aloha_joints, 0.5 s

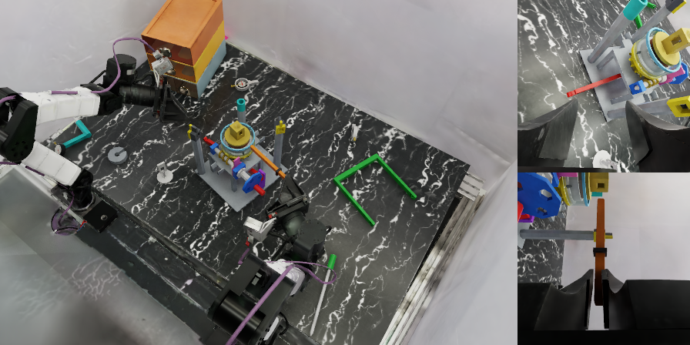R joints 3 76 13 64 -62 -89, 301 -160 198, 43 90 0, -1 1 100, 12. L joints 5 74 36 8 46 -10, 333 204 160, 66 -68 -33, -49 -72 50, 60. Camera -167 -423 1105, 42 31 -85, 60 -80 1
[0.082, 1.287, 0.635, 0.147, 0.809, -0.179, 0.67, 0.047, 1.324, 0.229, 1.109, -1.083, -1.558, 0.13]

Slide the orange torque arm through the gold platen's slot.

[0.082, 1.287, 0.635, 0.147, 0.809, -0.179, 0.66, 0.217, 1.410, 0.285, 1.125, -0.901, -1.569, 0.00]
